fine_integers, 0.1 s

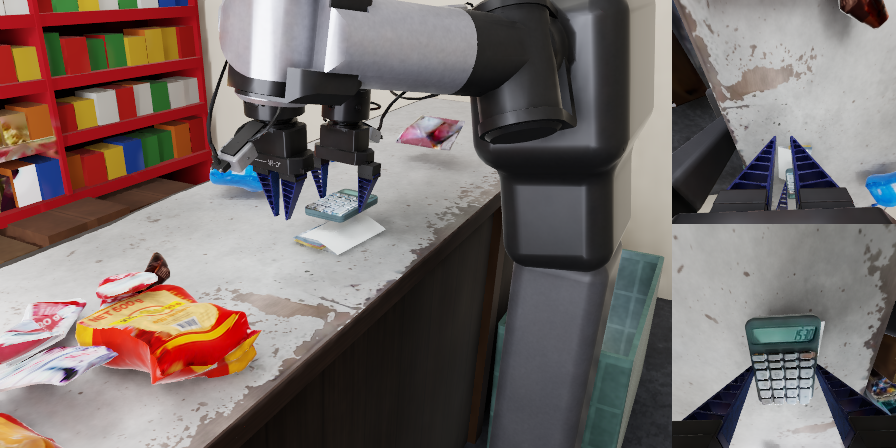R 356 -2 59, 0 0 -100, -100 7 0, 84. L 331 225 119, 0 0 -100, 100 -10 0, 22. Camera -203 936 470, 48 -79 -39, -85 -52 1
35638,-232,5858,21367,-23009,-67,8422,33129,22452,11855,23256,21078,2,2229

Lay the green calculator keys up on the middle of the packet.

35177,541,5520,21064,-23288,-32,6644,33128,22453,11857,23246,21081,1,2226
